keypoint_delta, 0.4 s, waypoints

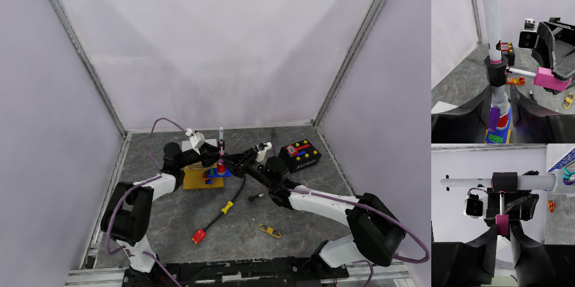R 26 608 453, -76 -3 65, -4 100 -1, 19. L 9 643 514, 94 -12 33, 33 -2 -94, 31. Camera 893, -1 76 66, 100 2 0

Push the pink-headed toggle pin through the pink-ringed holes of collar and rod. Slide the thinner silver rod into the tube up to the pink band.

R501493504498533501502494501 L500499501501501494499501503
